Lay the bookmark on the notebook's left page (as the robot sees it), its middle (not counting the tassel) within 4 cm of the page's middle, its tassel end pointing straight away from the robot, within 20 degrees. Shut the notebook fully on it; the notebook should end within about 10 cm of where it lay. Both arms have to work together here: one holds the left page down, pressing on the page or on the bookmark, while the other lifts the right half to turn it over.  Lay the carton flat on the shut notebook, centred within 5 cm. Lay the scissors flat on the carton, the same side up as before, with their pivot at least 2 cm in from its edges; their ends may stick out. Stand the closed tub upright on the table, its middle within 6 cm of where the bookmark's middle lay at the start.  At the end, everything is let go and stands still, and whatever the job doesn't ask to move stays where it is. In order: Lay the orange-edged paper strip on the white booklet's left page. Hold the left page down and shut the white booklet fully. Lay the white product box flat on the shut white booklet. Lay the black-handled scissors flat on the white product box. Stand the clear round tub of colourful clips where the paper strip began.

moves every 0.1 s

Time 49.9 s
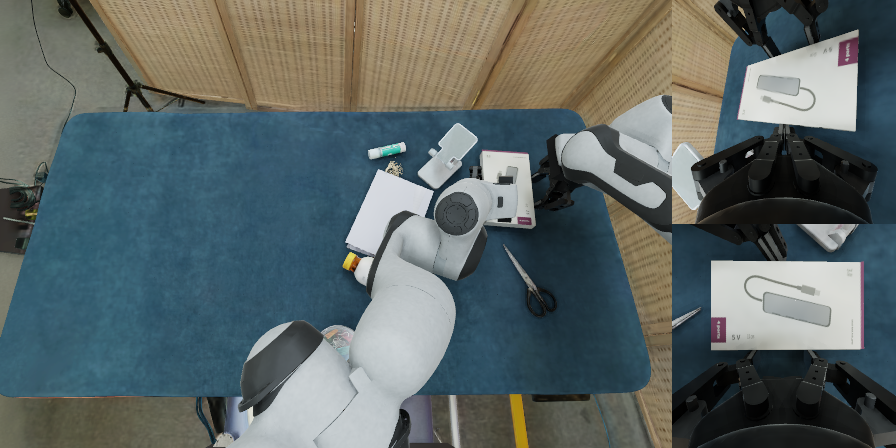C568 R620708356477597503508499600060e608596250 L586706359543575551506554416001e497621245

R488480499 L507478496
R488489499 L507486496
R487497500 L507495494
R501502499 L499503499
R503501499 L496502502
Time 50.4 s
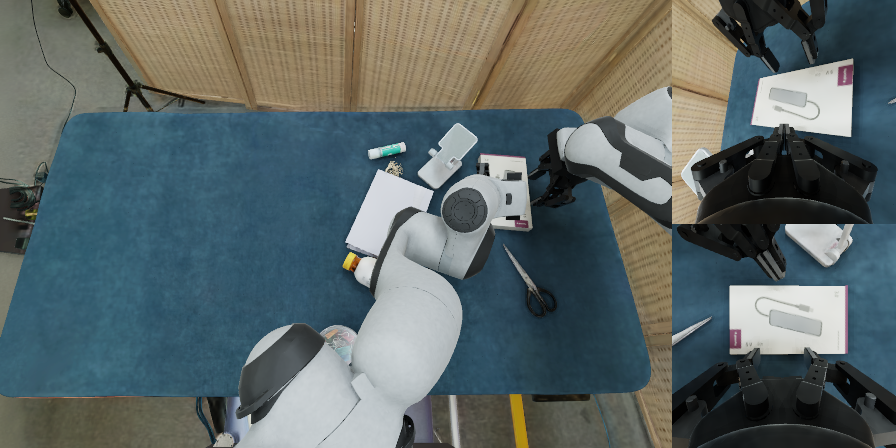C568 R617704356476597502508500600060e608594249 L588702358544575550506553416001e498618244

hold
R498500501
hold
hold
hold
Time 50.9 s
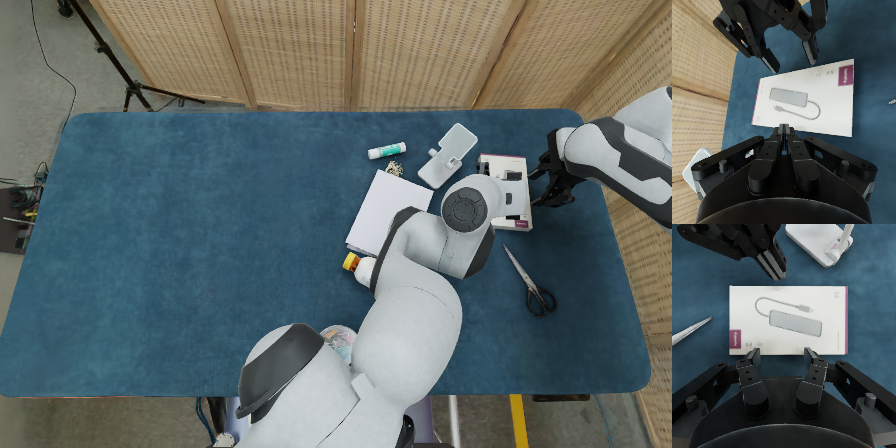C568 R617704356476597502508500600060e608594249 L588702358544575550505554416001e497618244

hold
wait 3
R509502502
R518505504
R520511503 L491505505
R515515503 L482510510
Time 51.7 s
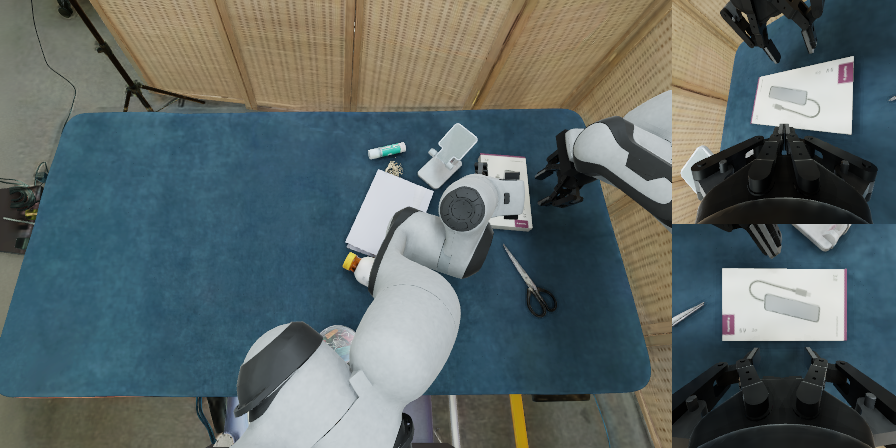C568 R623707357476597502508500600060e609598250 L586703359544575550505553415001e497618244

R505518502 L485519510
R500516502 L497522503
R498511500e505509500 L506516498
R498506500e506507498 L507510500
R497504500 L505507502
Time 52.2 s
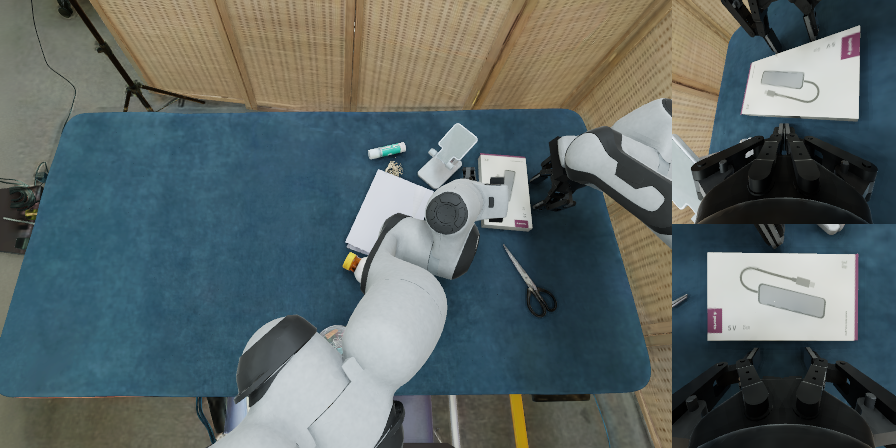C568 R623714358476597502508500600060e611603251 L584711360544575550505553415001e496623247

R493503500 L509505501
R489501501 L510503499
R500500500 L500500500
R500500500 L500500500
L497501500
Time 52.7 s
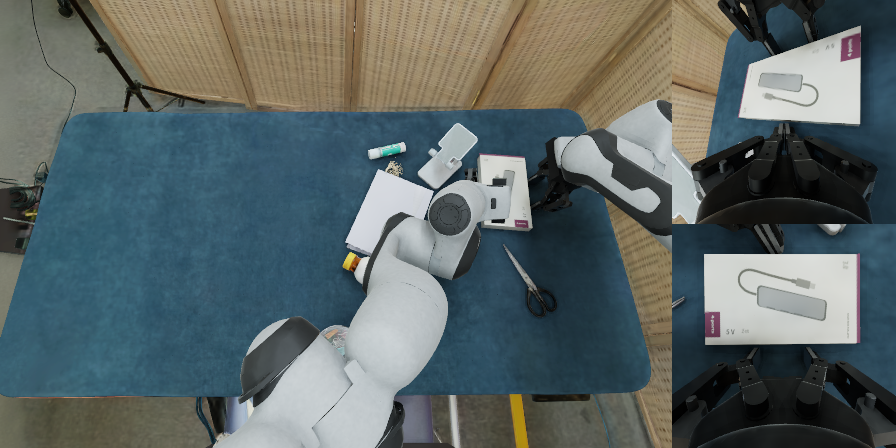C568 R621714358476597502508500600060e611603251 L585712360544575550505553415001e496626247

R495500501
hold
hold
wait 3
R499498499 L501499501
R499496499 L502498501
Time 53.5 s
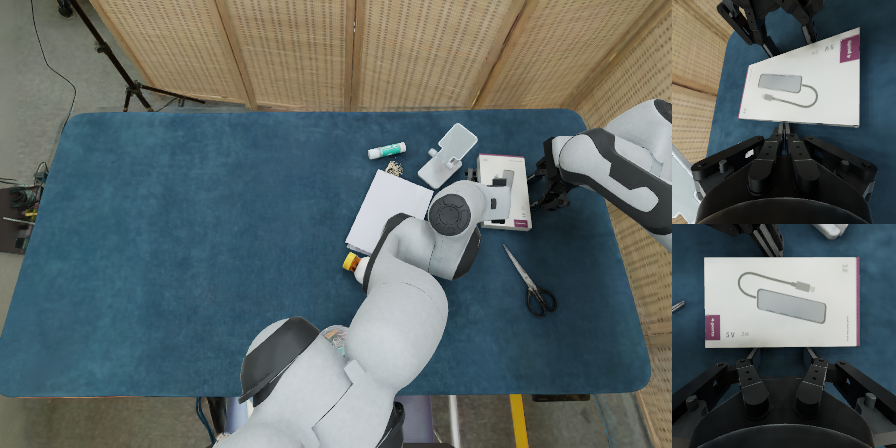C568 R621714358476597502508500600060e611603251 L585712360544575550505553416001e496626247

R496497499 L504498500
R494500500 L505498499
R493501500 L506498498
R492501501 L507498497
R492501501 L507498497
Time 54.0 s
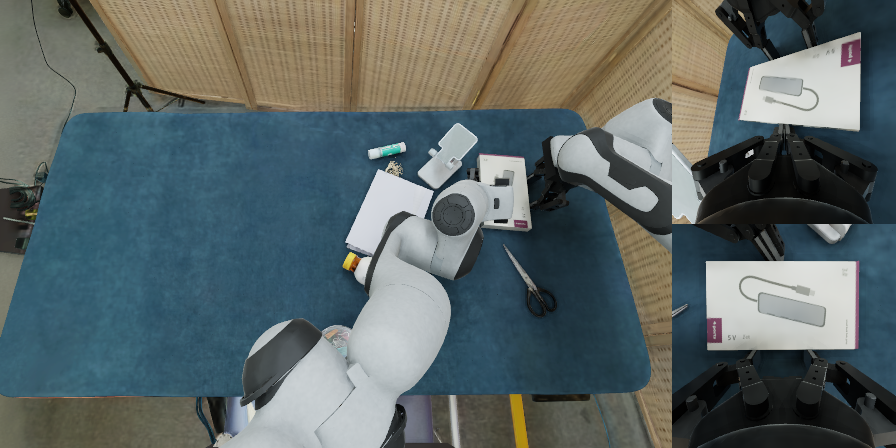C568 R620713358476597502508500600060e611602251 L586711359543575550505553416001e497626246

R492501501 L508498497
R492500501 L508497497
R492499501e503502498 L508496497
R491497501e503501498 L507494497
R491495501 L507492497
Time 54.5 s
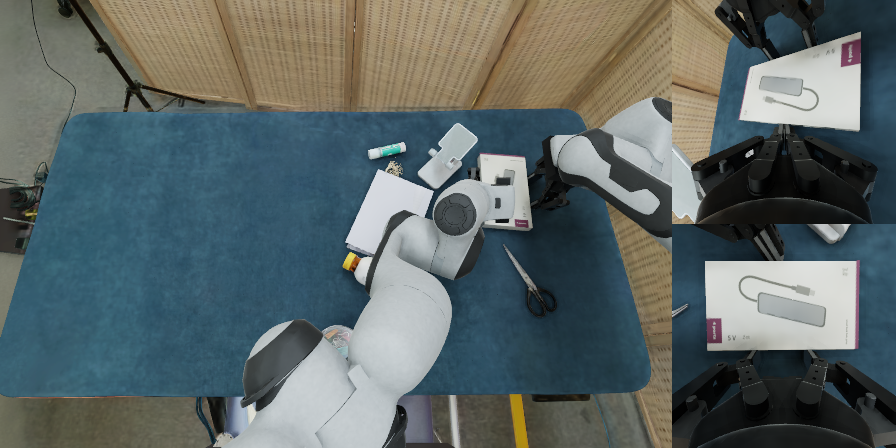C568 R620713358477597502508500600060e611602250 L586710359543575550505554416001e497625246

R491497501 L507494496
R491498501 L507496496
R491500501 L507498496
R491500501 L507498497
R491500501 L507498497
R491500501 L507498497
R491500501 L507498497
R491500501 L507498497
R487494498 L505491493
R484487494500501502500 L504485490499502499499
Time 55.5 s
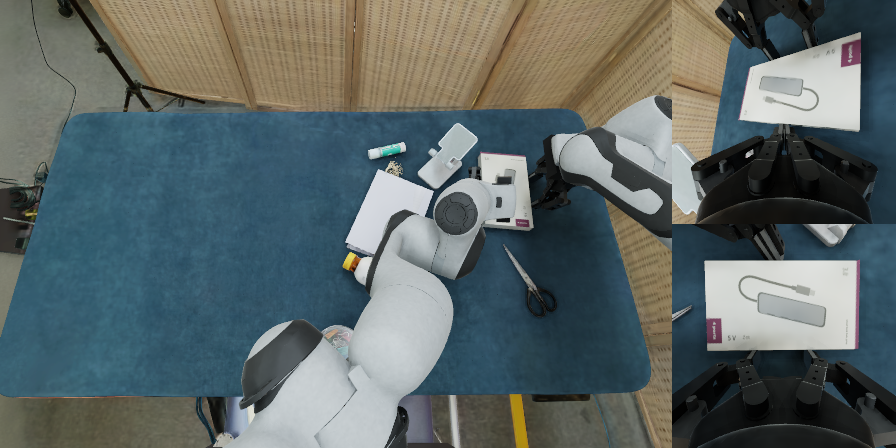C568 R619711357477597502508500600060e611600249 L586708359543575550505553416001e496622246

R480481487500502502500 L499479485499503499499
R478480483500503502500 L497478482499504498499
R472487477500505502500 L492486477500505498499
R470492473500506502500 L489492474500507499499
R474497480501504502500 L493496479500505499499
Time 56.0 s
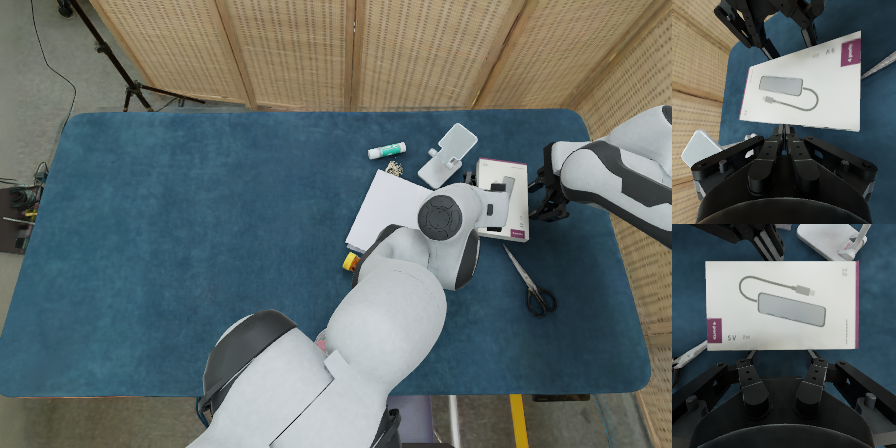C568 R612704346477597503516500599060e610586241 L579702350547575546499553415001e490605247

R475497480501504502500 L494496479500505498499
R473498477500505502500 L492496477500506498499
R470498472500506502500 L489497473499507499499
R468497475501506501500 L486496476499506499499
R468497477501505501500 L486497477499506498499
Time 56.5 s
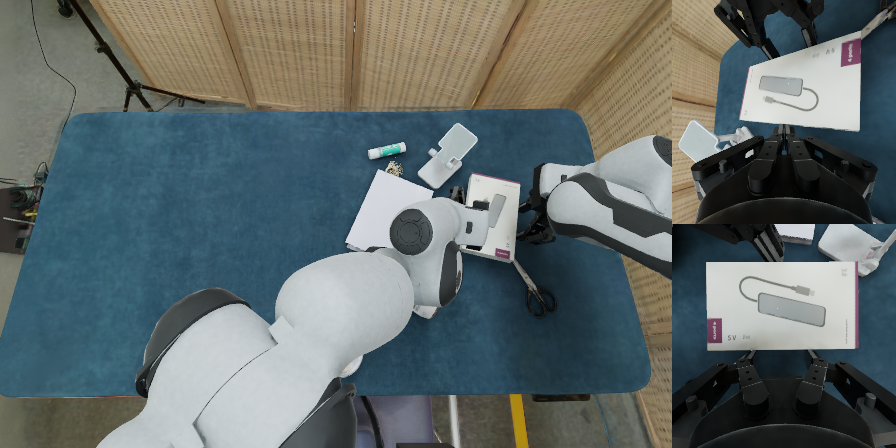C568 R603703333478597505525500597060e606576233 L570701340551575542491553416001e478594251

R467499479501505501500 L485498479500506499499
R463498484501504501500 L481497483499506499499
R461498488501504501500 L478497487499505499499
R462498491500504502500 L479497490499504498499
R461499498 L478498495500503498499
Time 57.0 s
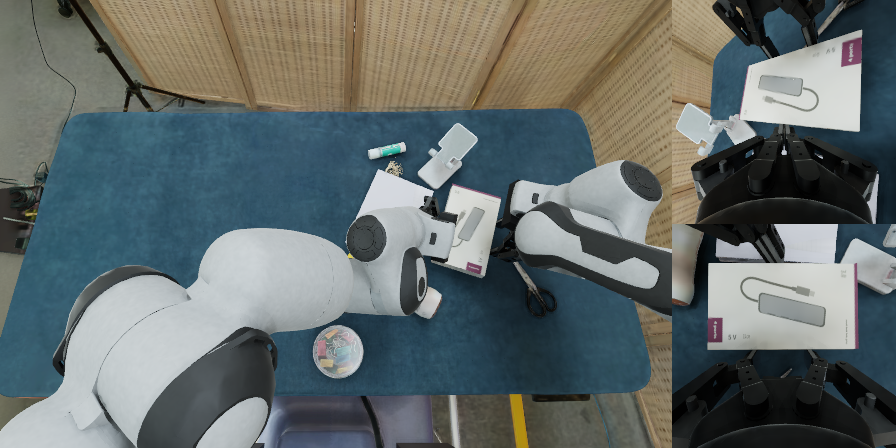C568 R588702325478597507533500595060e600569229 L556701334554575538484553417001e461589258

R461499504 L477498500
R462500506501501501500 L478499502499502499499
R463500508 L479499504
R463500511 L479498506
R464500512 L480498507
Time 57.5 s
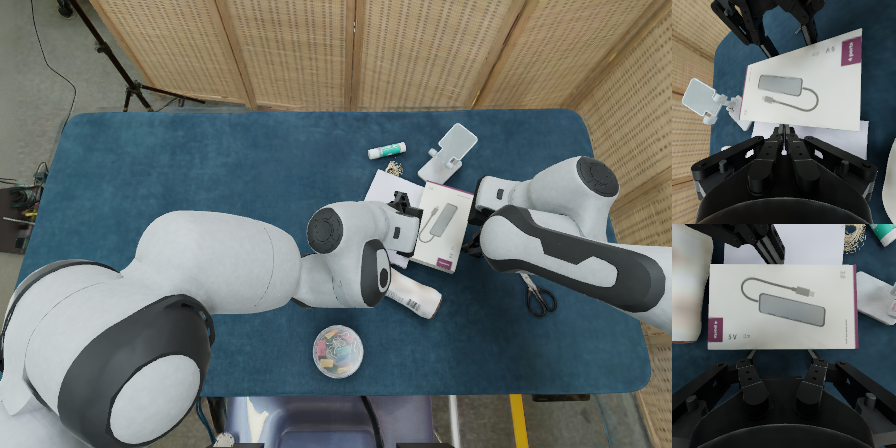C568 R572702328477597508534500594060e595568233 L540701338555575537483553417001e447588261

R463501513 L479499508
R464502513 L480499508
R465502512 L481499507
R463501513 L479500507
R463500513 L479499508
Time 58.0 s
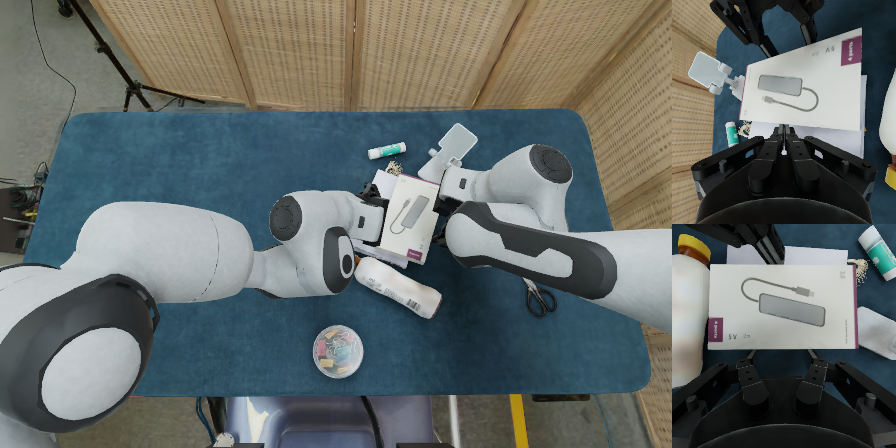C568 R557702333477597508534500594060e590570239 L525702343554575537483553417001e435588263

R468501511 L485499506
R473506509 L490504504
R478510508 L495508503
R482514507 L499512502
R487513505 L504512501
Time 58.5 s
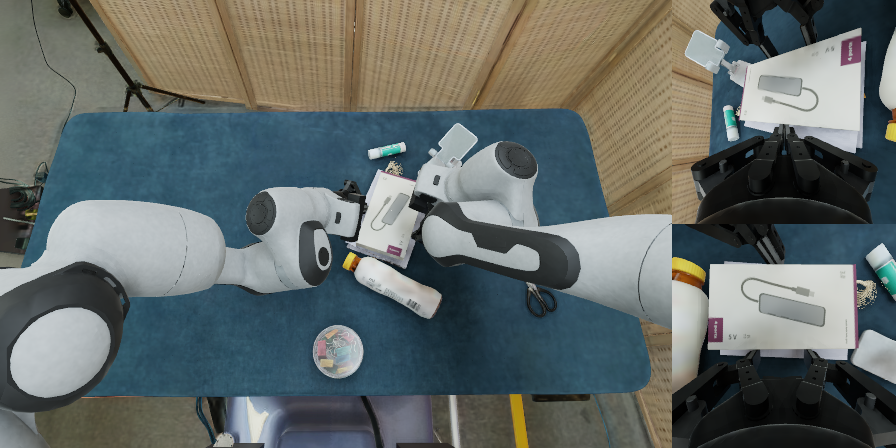C568 R548707336477597507534501594060e587573245 L516706345555575536483553417001e427591264

R493509503 L511509498
R493506503 L510506499
R490503504 L507503499
R490501503 L506502499
R494501502 L502502502
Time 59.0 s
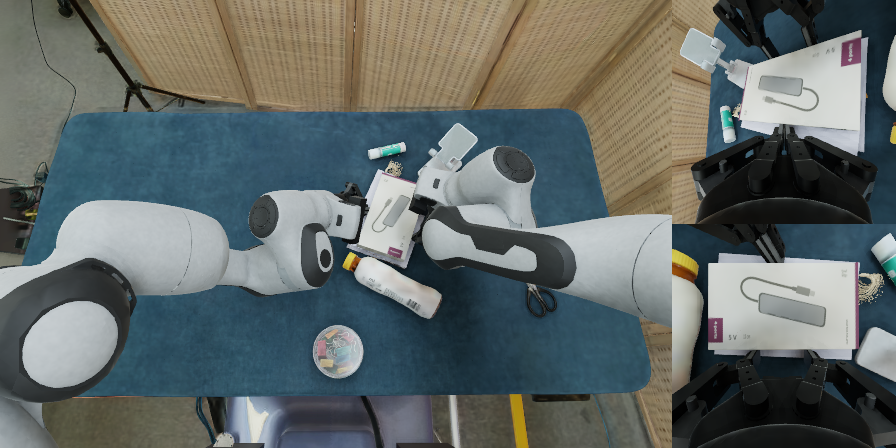C568 R549709336478597508534500594060e588574246 L517708345555575537483553417001e427593265

R497501502 L497501505
R502499500 L492499507
R508497498 L488497508
R511488496 L489490506
R509481495 L491483504
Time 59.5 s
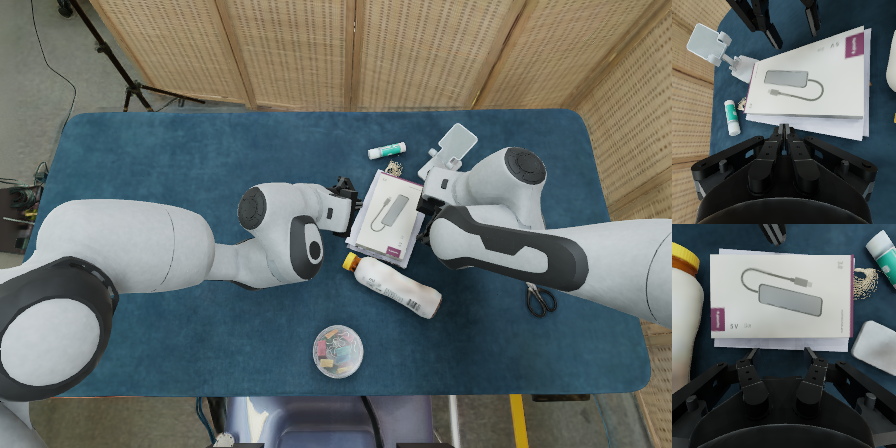C568 R552707335477597508534500594060e589573244 L513705348556575536483553417001e424592264

R504473497 L495474502
R501471498 L496471501
R500483499 L497483500
R500495498 L498496500
R499503499 L499505500
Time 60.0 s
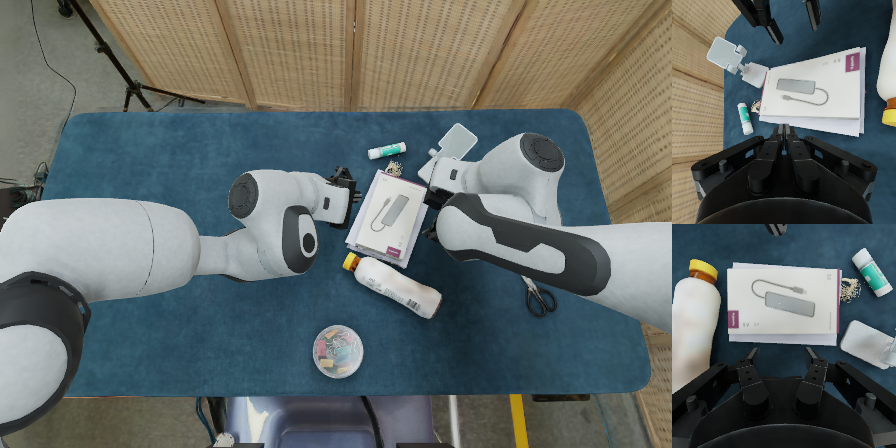C568 R553698334477597508534500594060e588568238 L512696348556575536483553417001e423585260

L499503502
L499500503
L499500503
hold
hold
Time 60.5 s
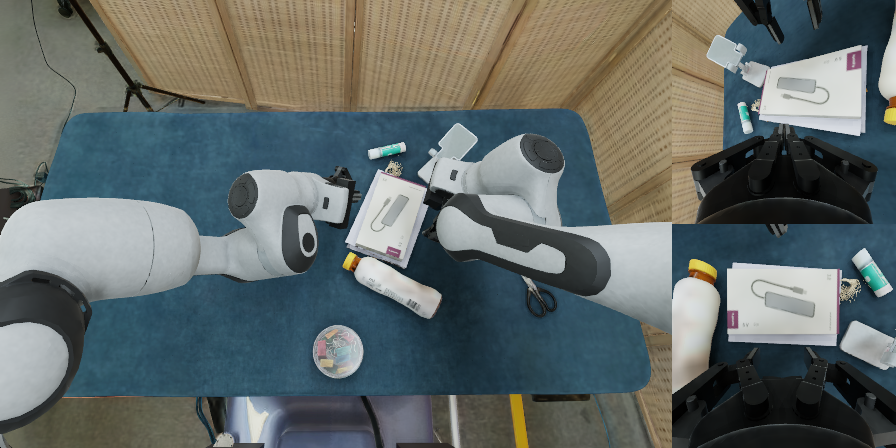C568 R553698334477597508534500594060e588568238 L511696349556575536483553417001e423585260

hold
hold
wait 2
R509501495499504499480 L496499488498499501529
R518501490498508498480 L491498476495498502529
R526501486498510497482 L486496465494498503526
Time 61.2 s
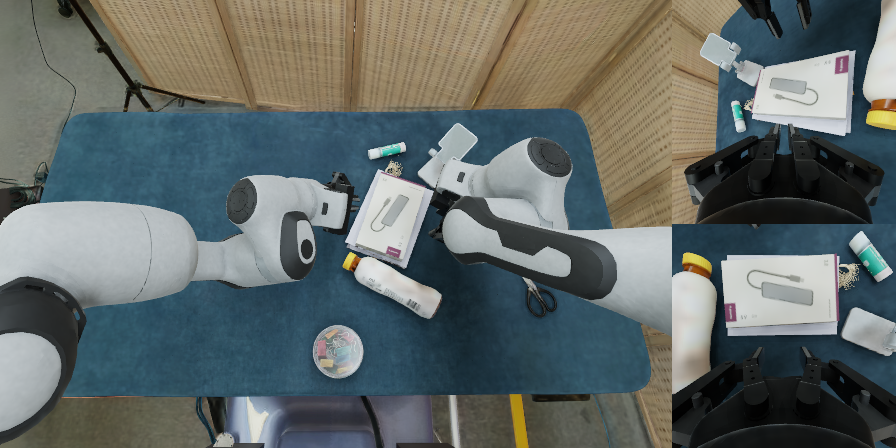C568 R558699332479597508541501591045e588567237 L510696343554577534484549414016e423582258

R525501485498511497491 L485493465494498503518
R522501486498511497500 L487495467494498503510
R523501486497511497500 L488496467493498503500
R524501486497511497500 L488495466493498503500
R525501486497511497500 L486495466493498503500
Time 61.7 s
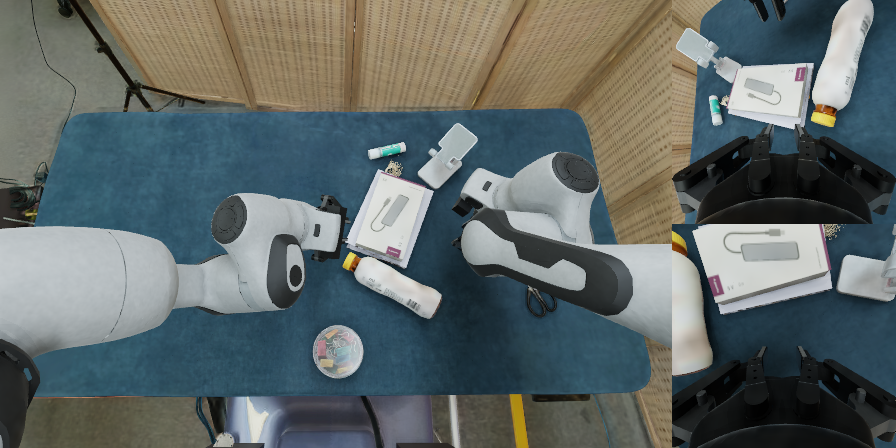C568 R571700325486599507559503581040e586563232 L504694326549583526485537408030e423570247

R525501486498511497500 L485496466494497503500
R525501486498511497500 L486496466494498503500
R525501486498511497500 L487495465494498503500
R524501486498511497500 L486495466493498503500
R524501486498511497500 L486495466493498503500
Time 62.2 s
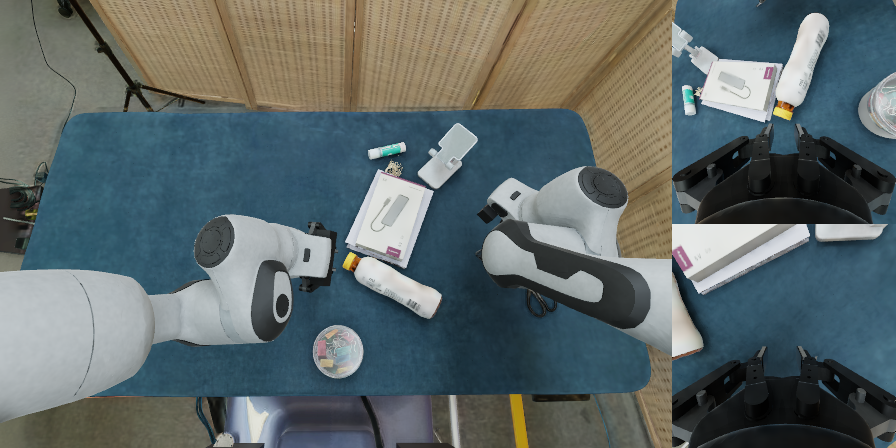C568 R585700318492600505574503567040e585561229 L497692308544588517487525404030e423561234

R524501486497510497500 L486496466493498503500
R525501486497510497500 L486496466494497503500
R526501486497511496500 L486496465494497503500
R526501486498511496500 L486497465493498503500
R525505485498509497500 L485497466493498503500
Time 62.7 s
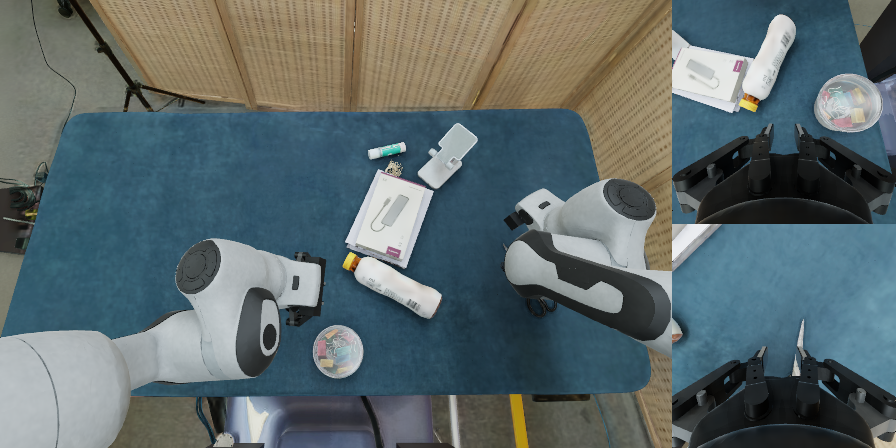C568 R598702311498600501586501551040e585560227 L491690291540592508491512401030e425554219

R525509486498508498500 L486496466493498503500
R526511486499507498500 L486497466494498504500
R519510491500504499500 L487501468495498504500
R512508494 L489503472496498502500
R507506496 L491505476497499501500
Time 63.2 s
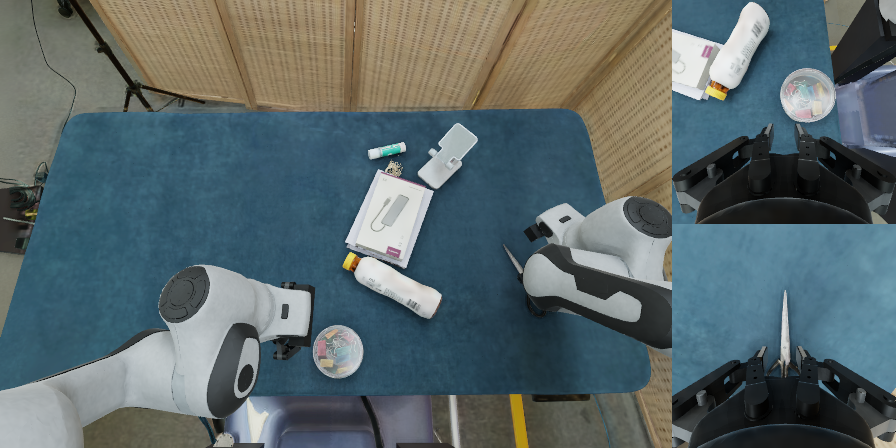C568 R608707306499600500590501544040e588562227 L485690275535594500494502400030e420552208

R507505497 L492504482
R506504498 L495502487498500501500
R503501499 L495504488
L496505490
L496505491
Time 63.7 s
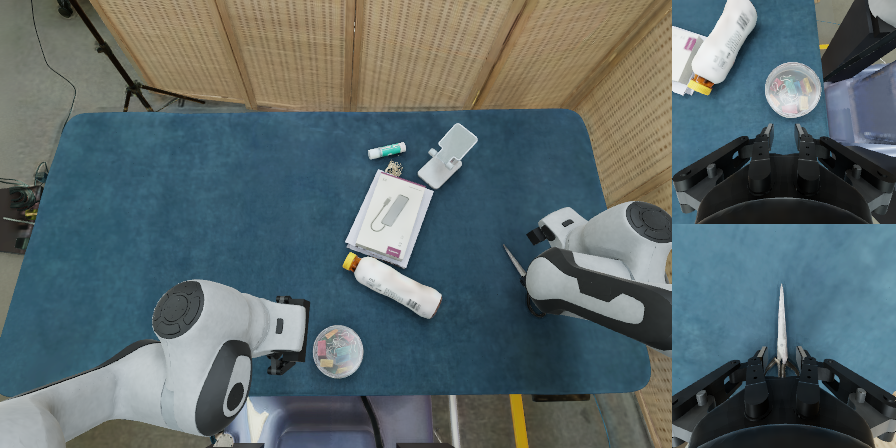C568 R610708305499600500590501544040e589562228 L483692270534594498494500400030e417552206

L496505492
L497504493
L497505492
L497504493
L498503496
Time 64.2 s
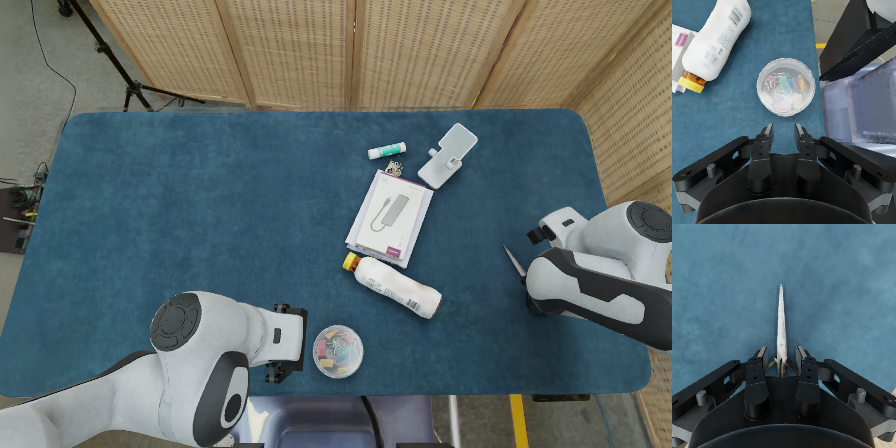C568 R610708305500600500590500544040e589562228 L483693267534594498494500400030e417552206

L498501498
L498501498
L499501498
L499502498
L499502498
L499501499
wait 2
R500506501
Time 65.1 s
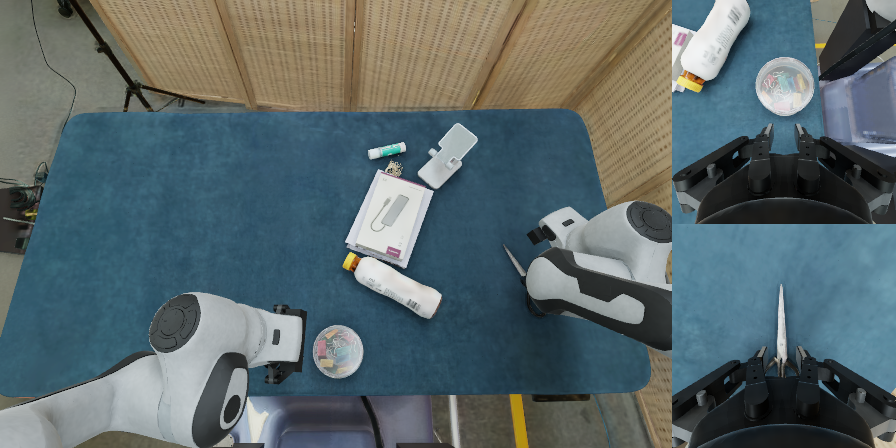C568 R610708305500600500590500544040e589562228 L482694267534594498494500400030e416552206

R499512502499499499500
R499513503
R500510503
R502506501
R501506501
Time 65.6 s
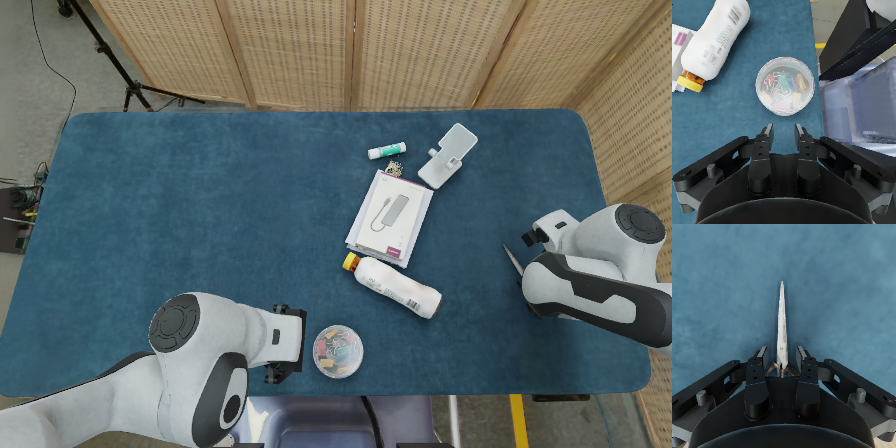C568 R610712305500600499589500545040e591564230 L482694267534594498494500400030e416552206

R500506502501500500460
R500503502501500500460
R501501501500500500463
R500501501500500500472
R500501501500500500480
